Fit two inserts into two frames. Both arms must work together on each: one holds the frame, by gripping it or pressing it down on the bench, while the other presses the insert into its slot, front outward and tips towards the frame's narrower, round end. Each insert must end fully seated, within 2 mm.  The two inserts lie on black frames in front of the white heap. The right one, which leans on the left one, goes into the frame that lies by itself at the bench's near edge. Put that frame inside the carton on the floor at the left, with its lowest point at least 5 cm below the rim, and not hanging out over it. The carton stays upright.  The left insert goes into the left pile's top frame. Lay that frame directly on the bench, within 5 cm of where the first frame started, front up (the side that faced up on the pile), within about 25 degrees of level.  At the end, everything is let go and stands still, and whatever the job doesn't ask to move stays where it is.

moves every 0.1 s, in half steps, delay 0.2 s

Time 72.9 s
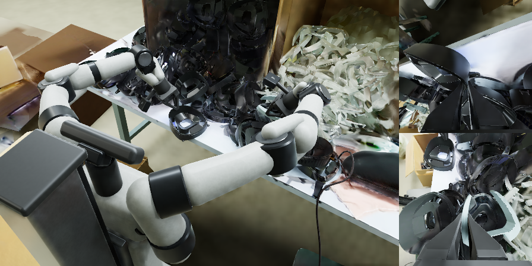C545 R554684456450579537556497582011e535626360 L477704484542591502450522584010e396647437

R476474494497506500490 L503494495
R472472498497506500490 L503494495500496497491e493502498
R475472499499508499490 L505496493
R476474497497506497490 L505496493499496499491
R475474496496506498490 L503496495
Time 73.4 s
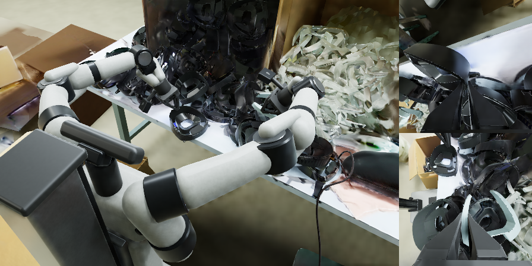C545 R549680454451580536559500580011e533621357 L477704483542591503448522583010e396647437

R475472499497508500490 L504494496500496497491
R476476500 L503494495
R477482499500504497490 L503496495
R476488497497506497490 L506496495500496500491
R469488498 L506496495
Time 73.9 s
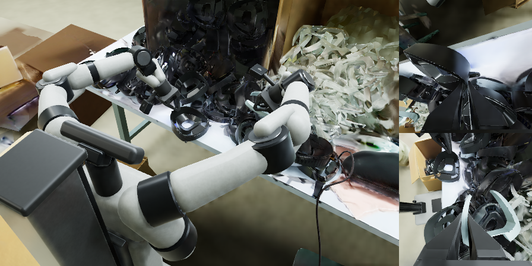C545 R543677453453581535563503578011e531617354 L478704482542591503446522581010e395646436

R470486500499504499490e498490486 L506494495500496497491
R469490498499506499490 L506494495
R475488499500506497490 L505496493500496497491
R473490497499506499490 L505496493
R475488499 L505494493500498500491
